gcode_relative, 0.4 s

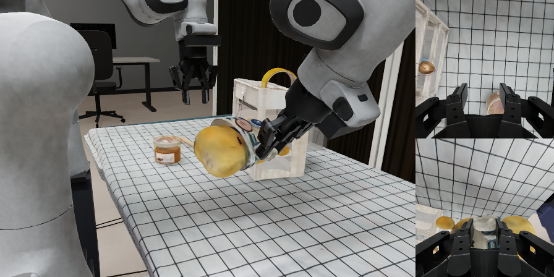R 396 -203 176, -19 56 -80, -94 -33 -1, 29. L 363 155 207, 1 -16 -99, -99 -13 1, 45. Camera 93 -716 372, 32 90 -29, 94 -33 1

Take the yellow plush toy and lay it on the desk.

T1 G91 G1 X0.3 Y-14.2 Z-62.0 A2.1 B0.1 C0.0 S0.3
T2 G91 G1 X18.2 Y97.5 Z-36.0 A1.4 B0.0 C2.3 S45.2
